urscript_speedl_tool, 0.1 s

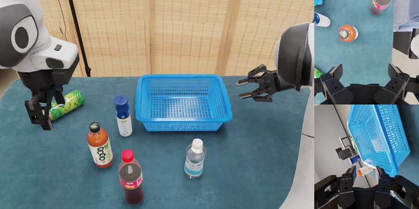R 294 572 656, -93 36 3, 32 87 -38, 38. L -258 443 422, -1 100 -3, -4 -3 -100, 85. Camera 756, -1 70 71, 100 1 0

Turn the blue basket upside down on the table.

speedl(in_tool([0.176, 0.156, -0.008, 0.81, -0.18, -0.97]), a=5) # right
rq_move(142) # right
speedl(in_tool([0.000, 0.000, 0.000, 0.00, 0.00, 0.00]), a=5) # left
rq_move(0) # left
